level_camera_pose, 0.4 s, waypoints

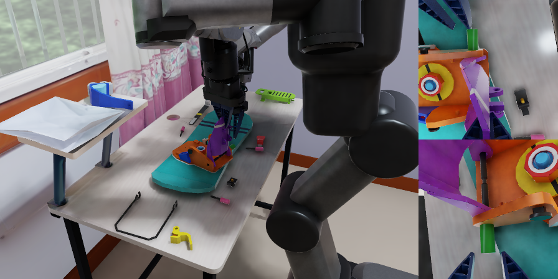R 71 535 960, -4 71 -70, -67 50 55, 24. L 43 442 864, 10 99 14, 79 1 -61, 5. Camera 601, 0 50 87, 100 0 0
R518634490496571430433550555024 L511611466510599514579501439005

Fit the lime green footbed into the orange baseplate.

R526618511469556423429540558022 L512611465505598518579507439002
